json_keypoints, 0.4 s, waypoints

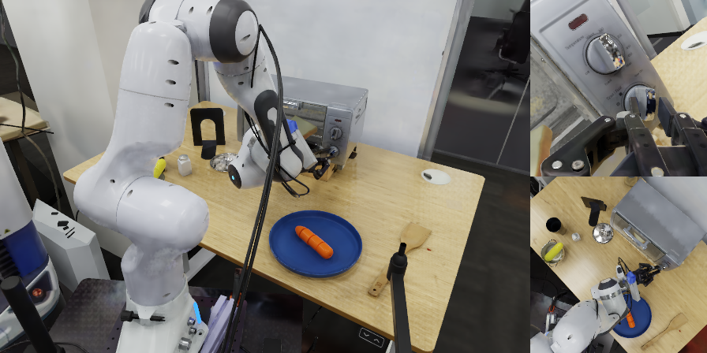R 554 -351 115, 65 -74 -14, -68 -51 -52, 25. Camera -505 -272 736, 82 9 -56, 11 -99 0
{"arm": {"points": [475.5, -262.1, 131.9, 569.7, -339.8, 127.2, 538.6, -362.8, 103.4]}}

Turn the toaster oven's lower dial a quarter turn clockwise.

{"arm": {"points": [475.2, -262.1, 132.2, 560.7, -346.1, 120.8, 547.0, -356.2, 110.3]}}
